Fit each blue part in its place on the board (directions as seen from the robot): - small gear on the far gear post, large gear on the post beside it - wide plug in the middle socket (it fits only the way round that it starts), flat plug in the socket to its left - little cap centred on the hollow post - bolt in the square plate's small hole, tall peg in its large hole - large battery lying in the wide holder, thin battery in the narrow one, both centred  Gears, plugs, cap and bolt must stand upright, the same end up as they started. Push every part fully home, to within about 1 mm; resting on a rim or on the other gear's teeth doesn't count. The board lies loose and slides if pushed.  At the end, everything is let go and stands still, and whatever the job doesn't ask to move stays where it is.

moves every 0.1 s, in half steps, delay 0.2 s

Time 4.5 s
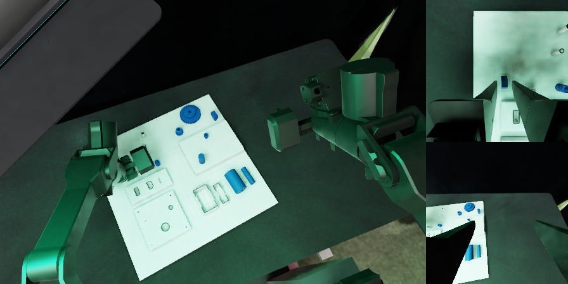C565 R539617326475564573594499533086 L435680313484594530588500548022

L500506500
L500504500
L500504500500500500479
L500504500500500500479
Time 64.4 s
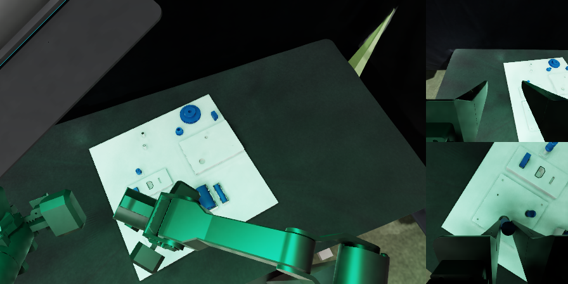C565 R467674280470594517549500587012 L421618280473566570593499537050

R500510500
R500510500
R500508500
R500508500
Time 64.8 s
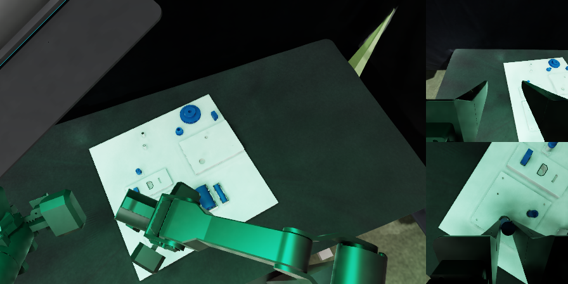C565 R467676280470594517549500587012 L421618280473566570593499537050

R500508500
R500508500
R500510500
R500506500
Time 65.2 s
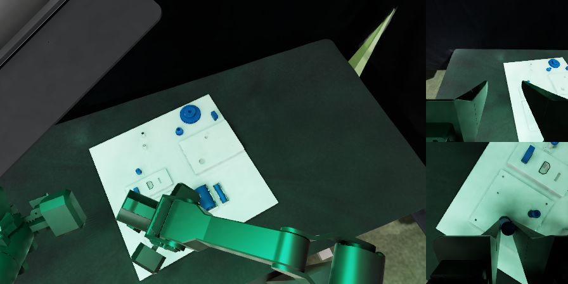C565 R467677280470594517549500587012 L421618280473566570593499537050

hold
hold
hold
hold
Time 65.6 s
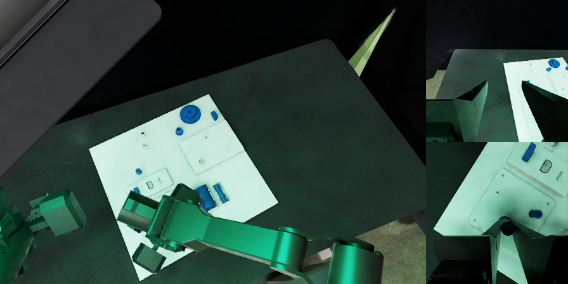C565 R467679280470594517549500587012 L421618280473566570593499537050

R500504500
R498506499
R498504499
R500506500
R500508500
R500506500
hold
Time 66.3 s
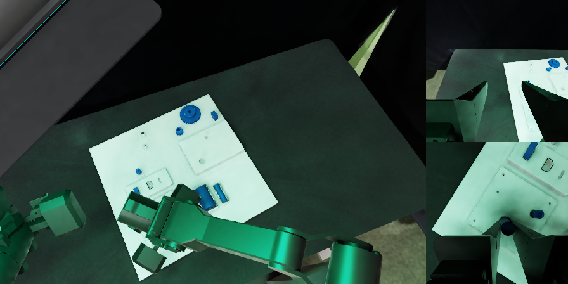C565 R467680280470594517549500587012 L421618280473566570593499537050

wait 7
R501498498500500500514
R501498498
R500498500501500498513
hold
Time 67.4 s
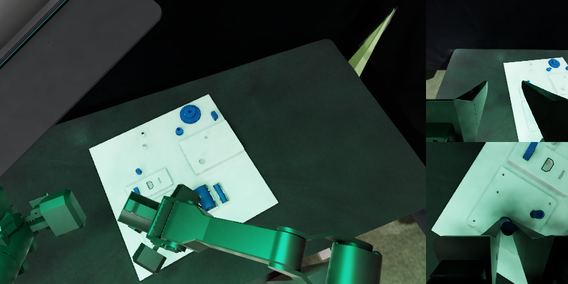C565 R467680280470594517549500587020 L421618280473566570593499537050

R500496500
hold
hold
R500490500
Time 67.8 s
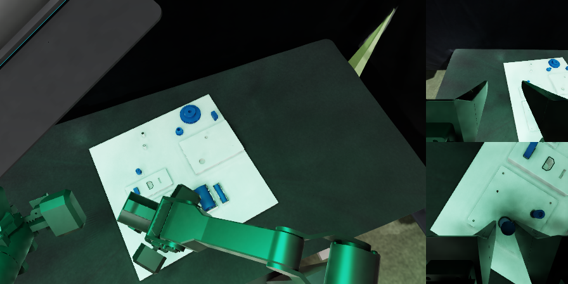C565 R467680280471594517549500587024 L421618280473566570593499537050

R501484498
R498476499
R500472500
R500468500
R500470500
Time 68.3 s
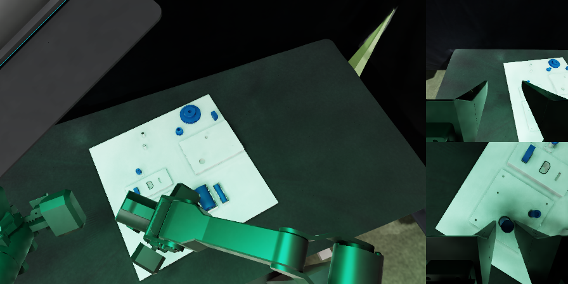C565 R467677280471594517549500587024 L421618280473566570593499537050

R502472501500500500505
R502472501499502502505
R500484500
R499494502
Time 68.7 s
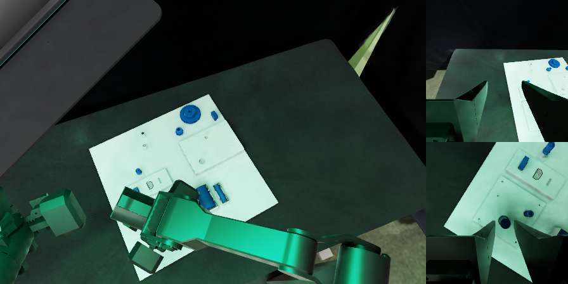C565 R467671280471594517549500587028 L421618280473566570593499537050

hold
hold
R499498517500502500500
R502498566500512500500
R508498628500524500500
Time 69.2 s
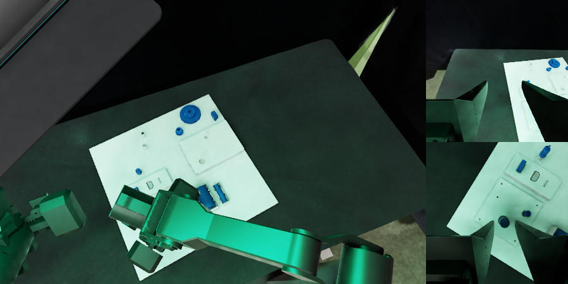C565 R467670281470594517550500587030 L421618280473566570593499537050

R527502684500536500500
R554504719500542500500
R585510733500544500500
R609512721502542501500
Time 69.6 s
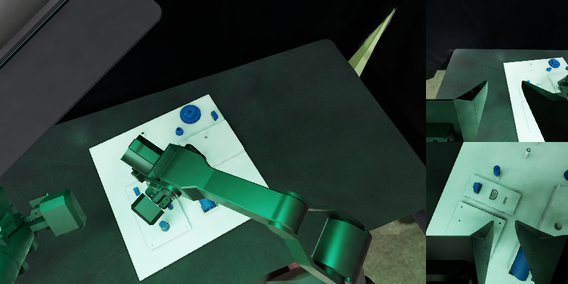C565 R470670308474594522565500576030 L421618280473566570593499537050

R621514689502538501500
R612514644500530500500
R573508584500518500500
R528504532500506500500
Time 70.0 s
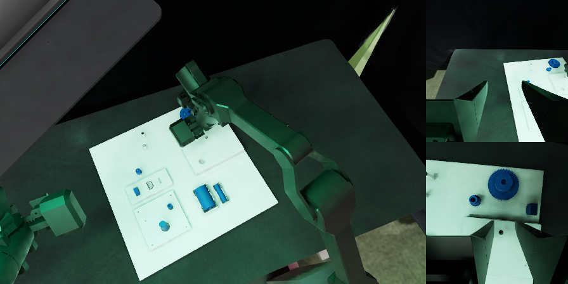C565 R495674353482594529586500552030 L421618280473566570593499537050

R504500506
hold
hold
hold
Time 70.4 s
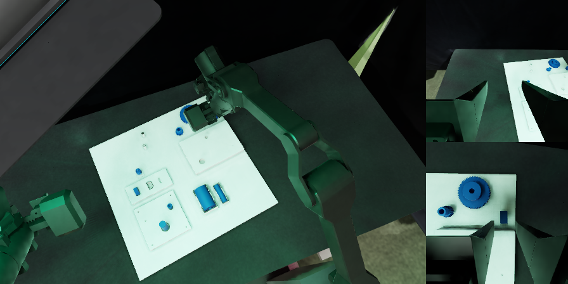C565 R499675356483594530587500550030 L421618280473566570593499537050

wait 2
R497510503
R497520507
R496524509501500498495
R495522507501500498495
R498514506
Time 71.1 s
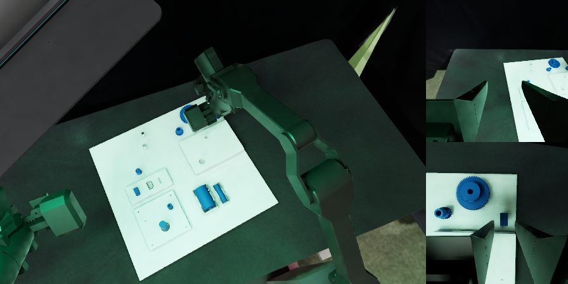C565 R498678357483594530587500550026 L421618280473566570593499537050

R498510506
R498512506
R498510504500500500495
R500506500500500500495
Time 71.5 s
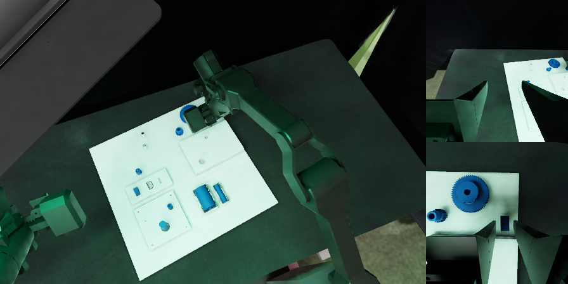C565 R498680358483594530587500550025 L421618280473566570593499537050

R498502499500500500478
R500502500500500500481
R499498502502500501490
R500500500500500500491
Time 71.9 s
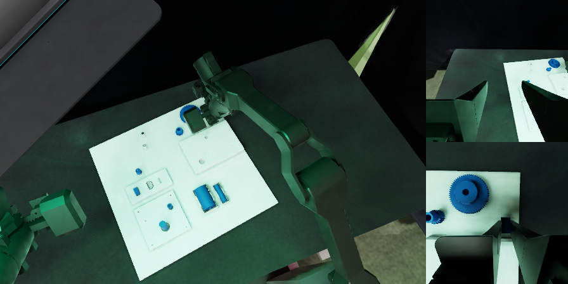C565 R498681358483594530587500550009 L421618280473566570593499537050

R500494500500500500491
R500486500
R503478499
R500470500
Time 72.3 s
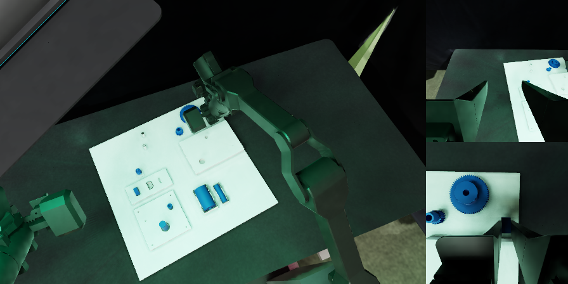C565 R498680358483594530587500550009 L421618280473566570593499537050

R500476500
R500480500
R500480500
R500484500
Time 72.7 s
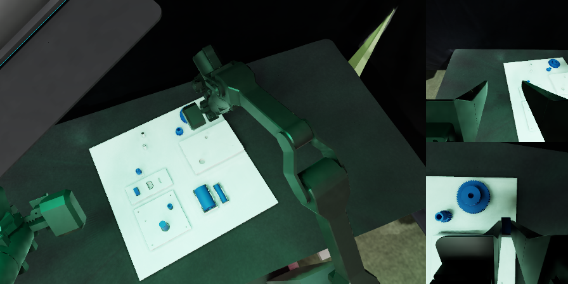C565 R498676358483594530587500550009 L421618280473566570593499537050

R500494500
hold
hold
hold
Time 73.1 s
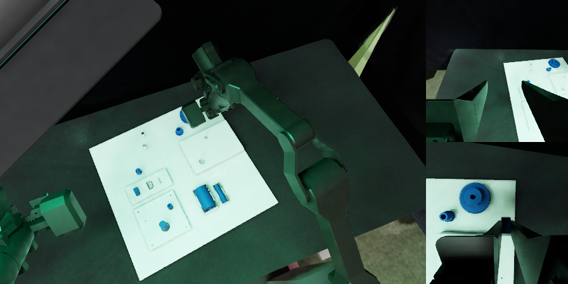C565 R498674358483594530587500550009 L421618280473566570593499537050

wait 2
R485502489
R445504457497500501491
R396508412496502500491
R364508372
R356510344497504501491
R366510331
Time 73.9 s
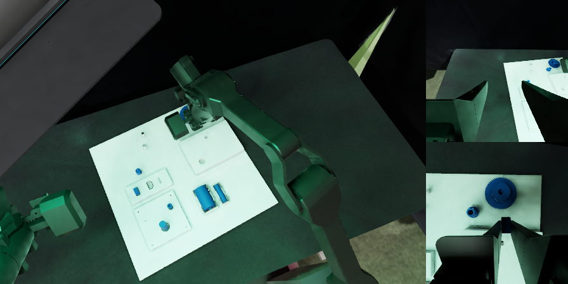C565 R480675343484594529587500549009 L421618280473566570593499537050

R389508337499504502491
R421508364
R457504414
R485502465
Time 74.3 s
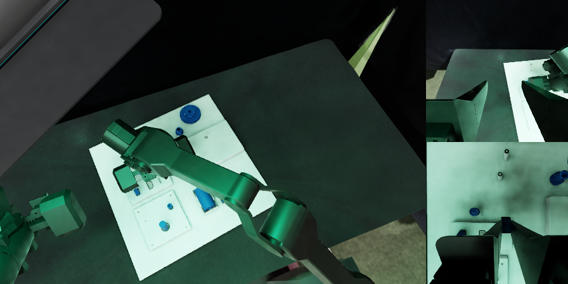C565 R459676315484594529588500548009 L421618280473566570593499537050

R498500495
hold
hold
hold
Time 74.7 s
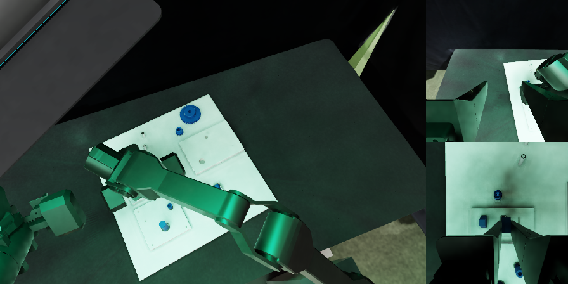C565 R455677307484594529588500547009 L421618280473566570593499537050

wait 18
R499502502
R499506502499502502491
R500506500
R500508500
R500508500
R500510500
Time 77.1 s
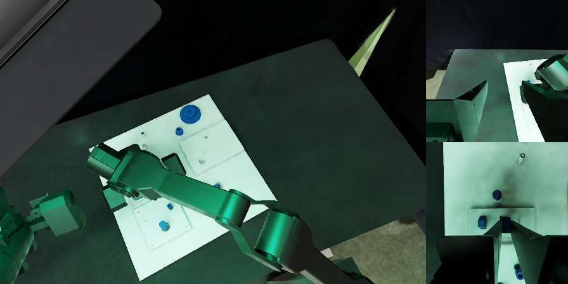C565 R455678307484594529588500547009 L421618280473566570593499537050

R498510499
R498510499
R500512500
R500508500
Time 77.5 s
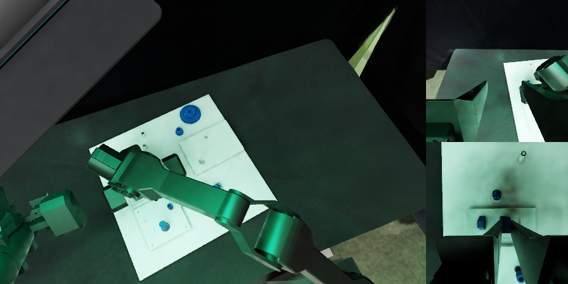C565 R455679308484594530588501547009 L421618280473566570593499537050

R501506498
R501504498
hold
hold
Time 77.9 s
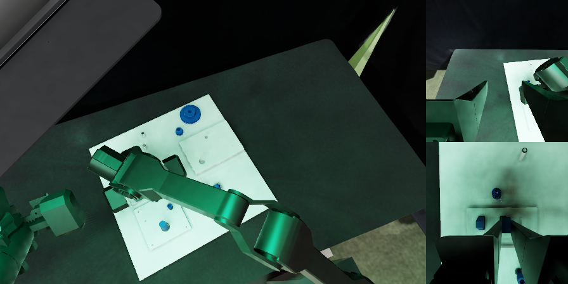C565 R455680307484594529588501547009 L421618280473566570593499537050

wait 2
R498504499
R499508502
R500508500
R501510498
R501510498
R502510501
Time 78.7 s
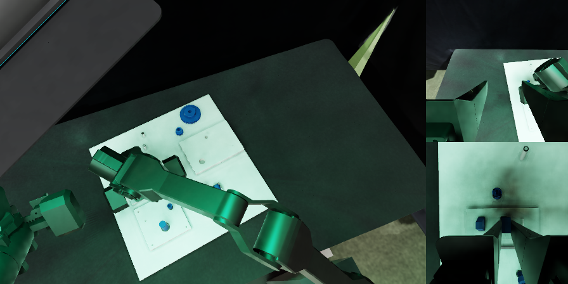C565 R455681307484594530588501547009 L421618280473566570593499537050

R500504500
R501504498
hold
R501504498
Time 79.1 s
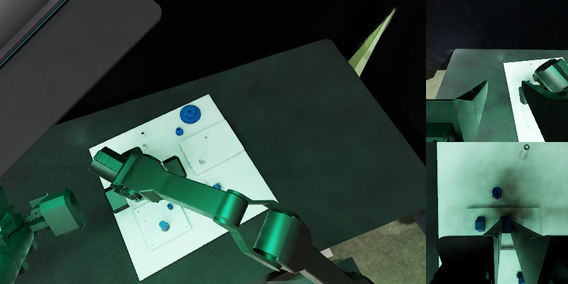C565 R455681307484594530588501547009 L421618280473566570593499537050

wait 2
R502500501501500498514
R501496498
R500496500500500500512
R498496499
hold
R500496500
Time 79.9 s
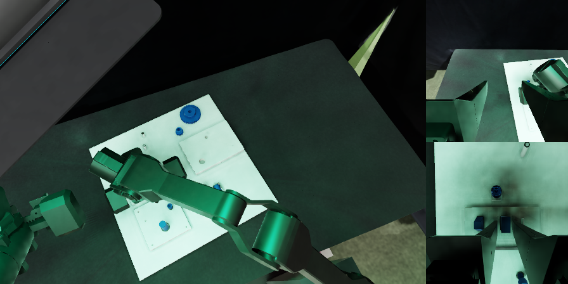C565 R455682307485594529588500547020 L421618280473566570593499537050

R500496500
R500490500
R500482500
R500474500
R500470500
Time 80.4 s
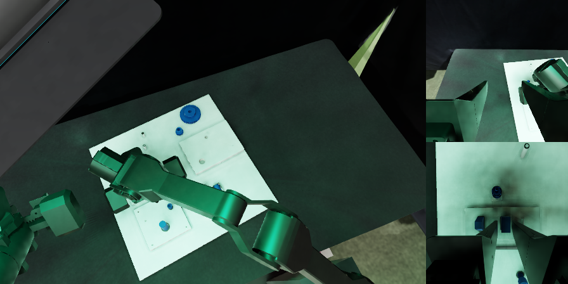C565 R455681307484594529588500547020 L421618280473566570593499537050

R500468500
R500480500
R500482500500500500530
R500478500500500500530
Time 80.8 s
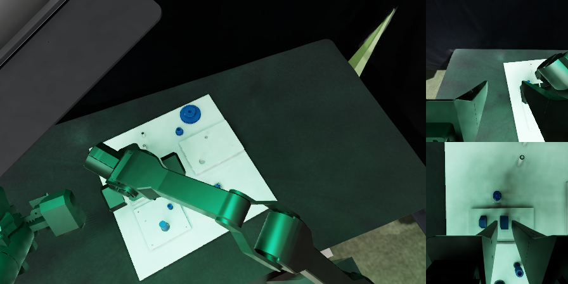C565 R455676307484594530588500547020 L421618280473566570593499537050

R500482500500500500516
R500492500
hold
hold
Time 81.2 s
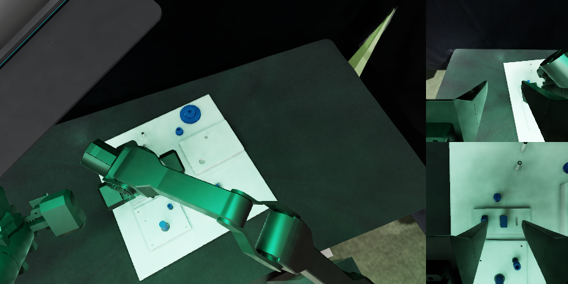C565 R455673307484594529588500547050 L421618280473566570593499537050

R503502514501500503500
R513506556504496506500
R529510609509494510500
R548510651514490513500
R567510673520490513500
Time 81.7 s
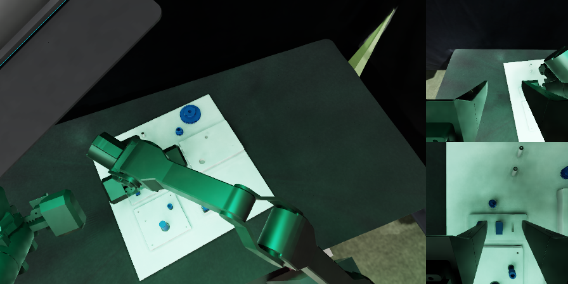C565 R457674314481593530588502548050 L421618280473566570593499537050

R585506672526490511500
R593504653527490509500
R585498621524492506500
R555496574516494503500
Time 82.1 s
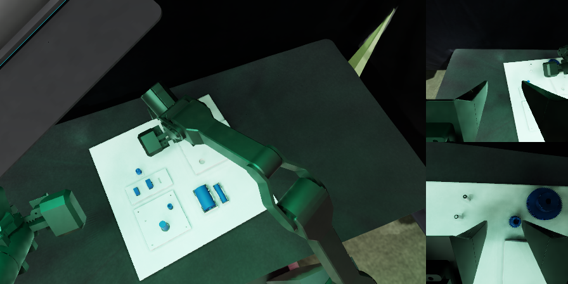C565 R474676351470585543584502554050 L421618280473566570593499537050

R522498529506498501500
R503498503
hold
hold
